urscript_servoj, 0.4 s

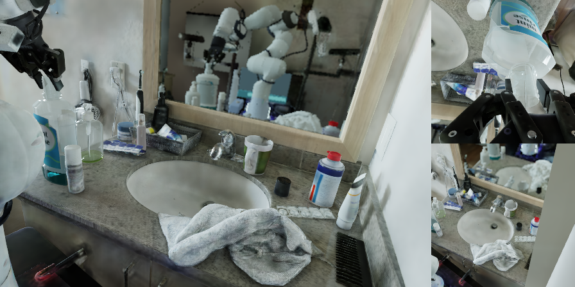R joints 24 -48 28 -161 11 142 17, 292 288 251, 44 15 -88, -38 93 -3, 38. Camera -52 -369 400, 81 45 -37, 52 -85 11
servoj([0.4161, -0.8408, 0.4811, -2.8185, 0.1926, 2.4736, 0.2913])
rq_move(144)

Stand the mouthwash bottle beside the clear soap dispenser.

servoj([0.4191, -0.8070, 0.5003, -2.8084, 0.2129, 2.5118, 0.3197])
rq_move(254)
